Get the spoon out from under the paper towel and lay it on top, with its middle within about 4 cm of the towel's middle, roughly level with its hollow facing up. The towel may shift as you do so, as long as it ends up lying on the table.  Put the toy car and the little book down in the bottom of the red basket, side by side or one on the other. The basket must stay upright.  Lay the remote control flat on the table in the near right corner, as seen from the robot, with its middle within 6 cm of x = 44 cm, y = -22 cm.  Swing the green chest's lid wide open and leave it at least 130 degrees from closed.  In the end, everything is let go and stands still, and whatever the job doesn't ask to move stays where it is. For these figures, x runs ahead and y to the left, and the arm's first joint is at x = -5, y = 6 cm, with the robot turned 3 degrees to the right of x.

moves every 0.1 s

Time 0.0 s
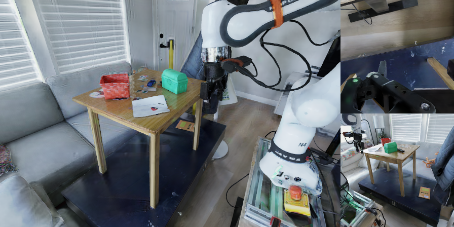C531 R542582401512599489431500427087e640487361

R497492510500496501475
R493485520500492501475
R486470539500485502478
R481457556500479502487
R477449568500475502500
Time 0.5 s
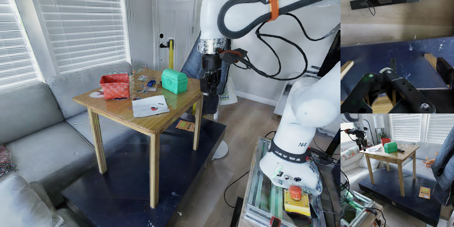C531 R538575410508599492443498418062e638486364

R476445573500473501500
R474449578500472500500
R473454580500471499500
R471464584500471499500
R469473587500470499500
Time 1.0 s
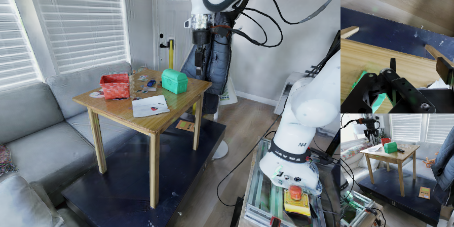C531 R528559437505600496474497403062e625482375

R469484590500470499500
R468491592500471499500
R467496593500471499500
R466498594501471500500
R464504594501470501500
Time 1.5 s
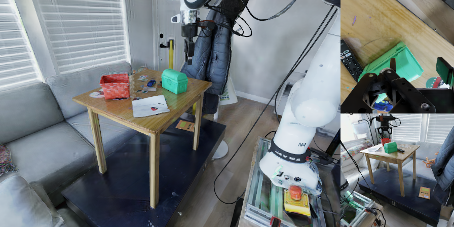C531 R519557468505600498510498401062e606482389

R462510592501469503500
R463522585500471504500
R464533579500472504500
R471532562500478503500
R476527548500483503500
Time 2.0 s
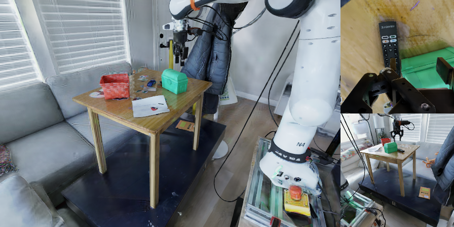C531 R510568495503600500542498409062e588489404

R482513530500489503500
R486501518500494503500
R490494510501497503500
R493491507501498503500
R494492505500498503500
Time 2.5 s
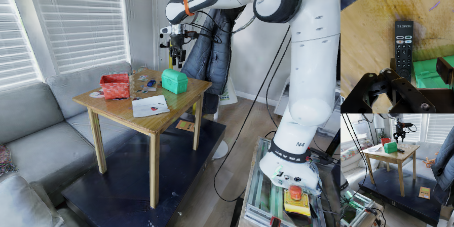C531 R507571500502600500548499412062e583493408

R495494504500498503500
R496496504
R498498503
R499500502
hold
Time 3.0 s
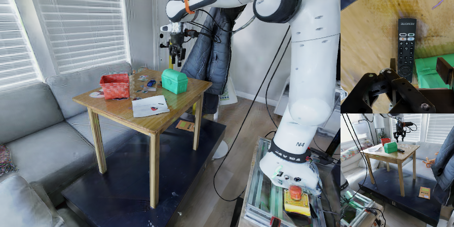C531 R506569500500600500549500413062e583493408

hold
hold
hold
hold
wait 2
R500513501
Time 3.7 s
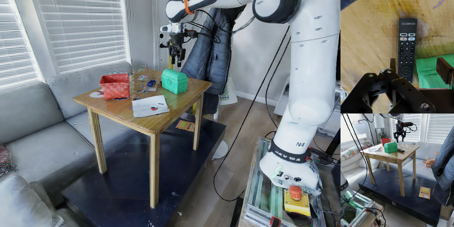C531 R506570501500600500549500413062e583493409

R499526502500501500500
R499545503
R500561503499502499500
R502559501
R502551498
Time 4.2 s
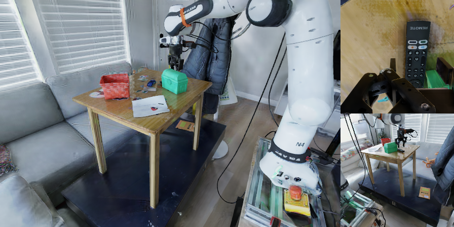C531 R505586503501600500548500412062e580496411

R502536496
R502525495
R502513494500500501485
R502506493500500501485
R502502493500500501460
